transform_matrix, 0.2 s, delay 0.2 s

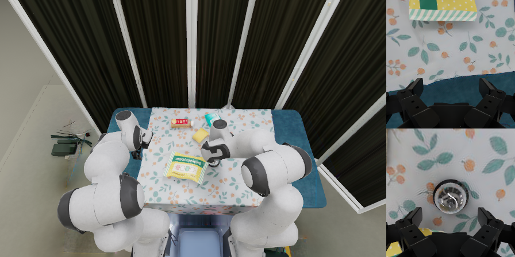R 444 -79 88, -1 0 -100, -46 -89 0, 85. L 394 330 191, -1 -7 -100, -98 19 0, 85. Camera -155 23 1248, 56 3 -83, 5 -100 0
right matrix: 0.890 -0.456 -0.006 0.444 -0.456 -0.890 0.002 -0.079 -0.006 0.001 -1.000 0.088; gripper: 0.085
left matrix: -0.191 -0.982 -0.010 0.394 -0.979 0.191 -0.071 0.330 0.072 -0.004 -0.997 0.191; gripper: 0.085

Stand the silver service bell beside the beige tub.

right matrix: 0.890 -0.456 -0.008 0.444 -0.456 -0.890 0.000 -0.078 -0.007 0.003 -1.000 0.086
left matrix: -0.190 -0.982 -0.012 0.394 -0.979 0.190 -0.070 0.327 0.071 -0.001 -0.997 0.189
